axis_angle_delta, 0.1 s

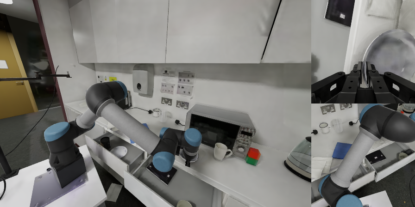R 679 419 43, -9 42 -90, -19 89 43, 7. Camera 774 -135 585, -51 80 -31, 84 55 3

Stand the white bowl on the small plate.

position: -0.1 -0.1 0.7; gripper: 0.0
